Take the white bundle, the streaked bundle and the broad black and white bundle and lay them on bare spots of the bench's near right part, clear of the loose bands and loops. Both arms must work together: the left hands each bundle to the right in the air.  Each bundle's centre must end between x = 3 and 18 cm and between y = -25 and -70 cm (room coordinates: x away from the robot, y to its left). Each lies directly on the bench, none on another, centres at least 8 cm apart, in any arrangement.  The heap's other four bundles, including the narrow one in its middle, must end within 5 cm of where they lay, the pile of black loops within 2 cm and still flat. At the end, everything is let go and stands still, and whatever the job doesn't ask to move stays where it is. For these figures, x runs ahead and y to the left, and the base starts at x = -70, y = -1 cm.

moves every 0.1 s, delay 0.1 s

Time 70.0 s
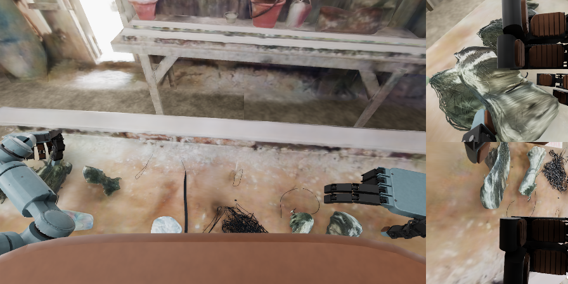C551 R604641304500600501573501432142e640620236 L349661361508584447416535542090e416615285 E500550

hold
L500493500
L500486500
L500478500
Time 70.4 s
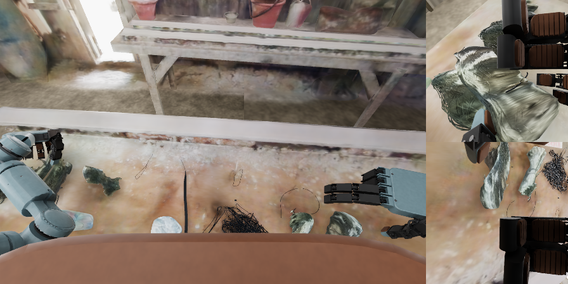C551 R604641304500600501573501432142e640620236 L349658361507584447416534542090e416614286 E500550

L500473500
L500469501
L500466501
L500465501
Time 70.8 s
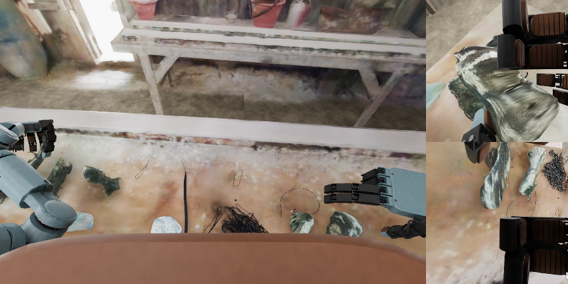C551 R604641304500600501573501432142e640620236 L349644361507584446416534542090e417611290 E500550

L500466501
L500481501
L500495501
hold
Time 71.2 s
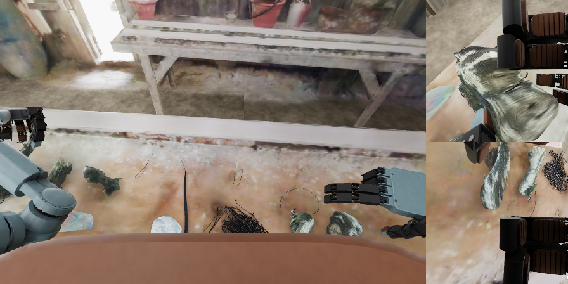C551 R604641304500600501573501432142e640620236 L349635362507585447416534543090e418607294 E500550

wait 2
L500501501500501501490e500501499
L502501502499503502490e500502499
L505501504498505502490e500502498
L507500507498508504490e501503497
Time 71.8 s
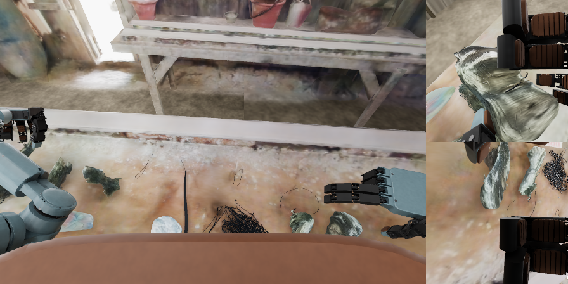C551 R604641304500600501573501432142e640620236 L350635362503584445417533545090e418607293 E500550

L509501508498510505490e502505496
L512502509497512506490e501506495
L515502511496514508490e501506494
L517502513496516509490e502507493
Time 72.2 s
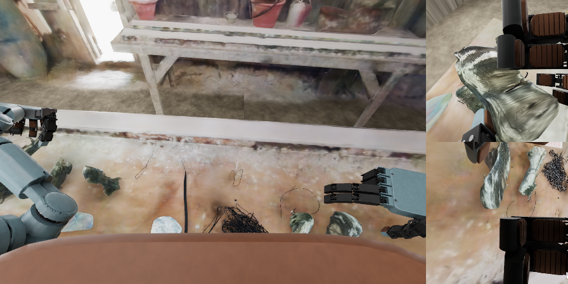C551 R604641304500600501573501432142e640620236 L355636366484580442424528559089e418609291 E500550

L519502514496518509490e501507493
L523503515496520510490e501508492
L526503516496521511490e502509490
L529504516497522512490e502509490
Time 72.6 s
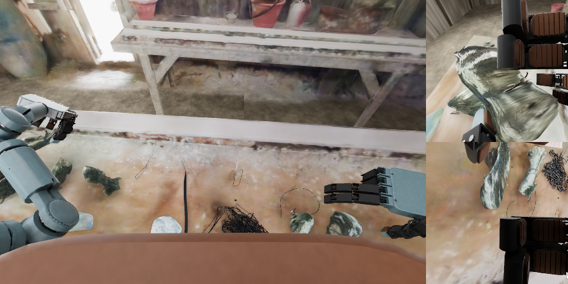C551 R604641304500600501573501432142e640620236 L365636373454571447442521578089e419612288 E500550

L532505516497523513490e502510488
L536506516497524512490e501509489
L539506515498526513490e502509488
L543507514499526514490e502510486
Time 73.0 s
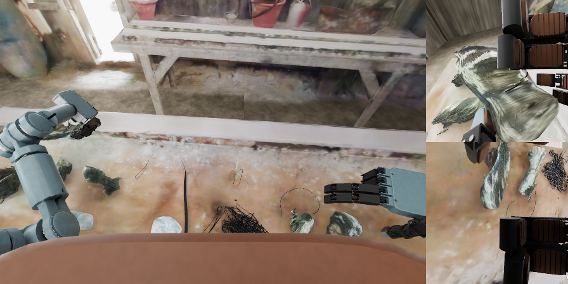C551 R604641304500600501573501432142e640620236 L381638380423556468472515595089e420616283 E500550

L547509512499526513490e501510486
L551509510500527513490e501509486
L554509507501527513490e501509485
L557511504502527512490e500509485
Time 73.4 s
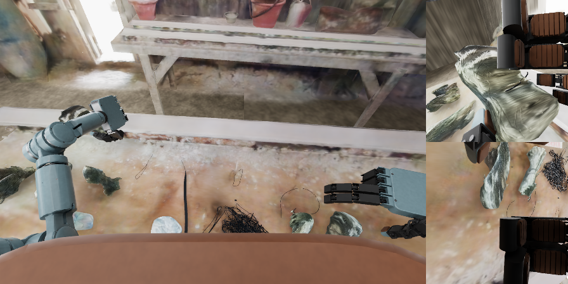C551 R604641304500600501573501432142e640620236 L403641385407537505510513599089e420620276 E500550

L559511501503527511490e500509484
L562511496504526510490e500508484
L564511491504526509490e500508483
L564511487505526508460e500507484
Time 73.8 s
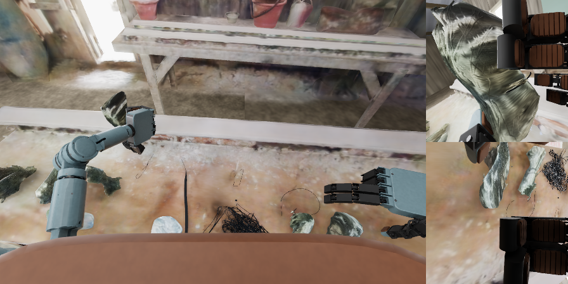C551 R604641304500600501573501432142e640620236 L429644385413517546548511587085e420623270 E500550

L564511483506525507460e499507483
L564511478506524506460e499507484
L562509475506523504490e499506484
L559508471506522503490e499506484
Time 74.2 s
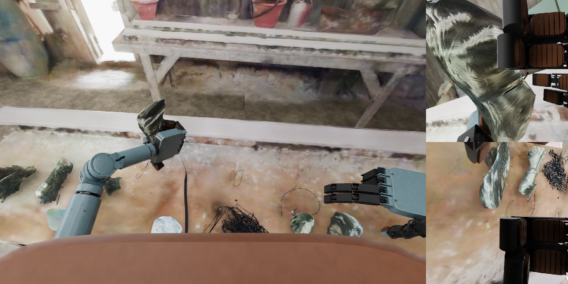C551 R604641304500600501573501432142e640620236 L458647376435503576576509564086e420626263 E500550

L556506469507521503490e498505484
L552505467508520502490e498505485
L548504465507518500490e498504485
L544503465506516499490e498504486
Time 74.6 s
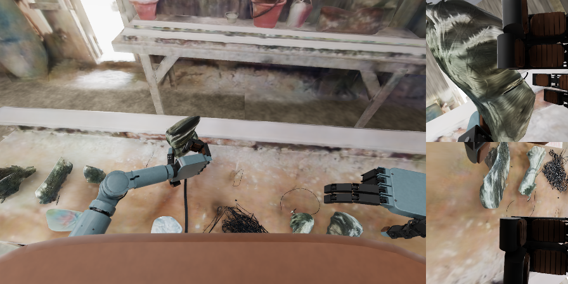C551 R604641304500600501573501432142e640620236 L482649361462491592592506538086e419628257 E500550

L540501466507515500490e498503487
L536501466506514499490e498503488
L532500467506513498490e498503489
L528499469505511498490e498502490
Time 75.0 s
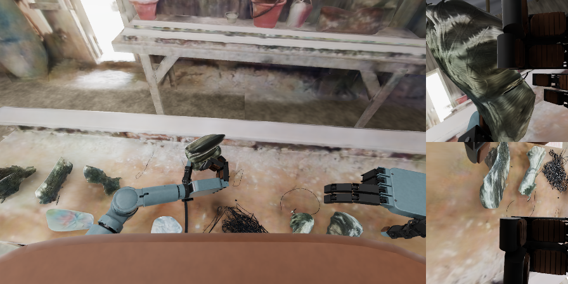C551 R604641304500600501573501432142e640620236 L498648347484480597599502517086e419629251 E500550

L524499472504509498490e499502491
L519499476504507498490e499502492
L515499480503506498490e499501493
L512499484503505499490e499501495
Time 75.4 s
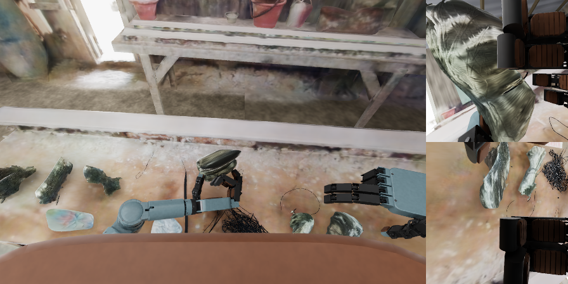C551 R604641304500600501573501432143e640620236 L507647336495474596600498505086e418629248 E500550

L508500488502503499490e499501497
L504500493e499501498
L501501498e500500500
hold
